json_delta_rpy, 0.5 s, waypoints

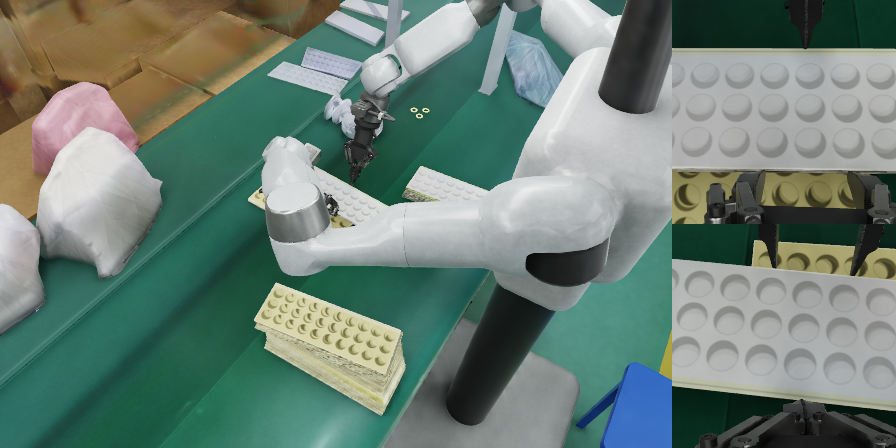R 507 -151 66, -1 38 -92, 100 3 0, 0. L 517 -38 65, -5 -45 -89, -100 10 0, 63. Camera 32 686 1031, 34 -55 -76, -85 -53 0

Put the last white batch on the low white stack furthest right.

{"right": {"position": {"x": -65.7, "y": -37.3, "z": 5.6}, "rotation": {"roll": 1.5, "pitch": 0.0, "yaw": 8.3}}, "left": {"position": {"x": -73.8, "y": -63.5, "z": 8.9}, "rotation": {"roll": -5.1, "pitch": 0.4, "yaw": 0.8}}}
